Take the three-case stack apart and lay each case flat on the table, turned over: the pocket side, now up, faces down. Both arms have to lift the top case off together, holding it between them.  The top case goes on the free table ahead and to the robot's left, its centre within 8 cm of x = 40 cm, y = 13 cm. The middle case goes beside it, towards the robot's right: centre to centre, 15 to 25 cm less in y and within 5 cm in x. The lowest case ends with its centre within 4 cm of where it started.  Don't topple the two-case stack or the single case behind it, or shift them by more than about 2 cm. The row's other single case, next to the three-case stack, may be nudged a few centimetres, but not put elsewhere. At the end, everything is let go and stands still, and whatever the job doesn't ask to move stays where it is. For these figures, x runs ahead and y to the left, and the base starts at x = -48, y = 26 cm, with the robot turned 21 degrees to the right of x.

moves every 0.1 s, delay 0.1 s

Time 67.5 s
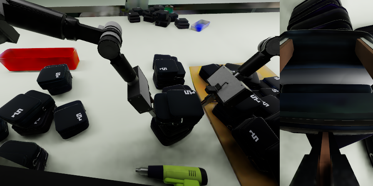C547 R558611330449585489492508599000e669553297 L510609326544590504492500600061e397517331 E506547

R498498500 B500500493
R498498499 B500500493
R498499499 B500500492
R498499500 B500500492
R498499500 B500500492
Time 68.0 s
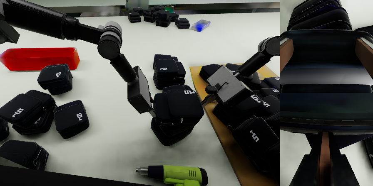C547 R558611330449585489492508599000e669553297 L510609326544590504492500600061e397517331 E506547

R498499499 B500500491
R498499499 B500500491
R498499499 B500500491
R498499500 B500500490
R498499500 B500500490
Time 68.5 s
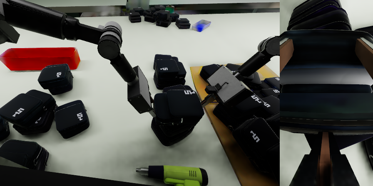C547 R558611330449585489492508599000e669553297 L510609326544590504492500600061e397517331 E506547

R498499499 B500500490
R498499499 B500500489
R498499500 B500500489
R498499500 B500500489
R498499499 B500500488
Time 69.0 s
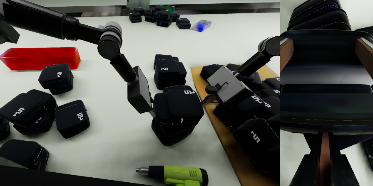C547 R558611330449585489492508599000e669553297 L510609326544590504492500600061e397517331 E506547

R498499499 B500500488
R498499500 B500500487
R498499500 B500500487
R498499499 B500500487
R498498499 B500500487
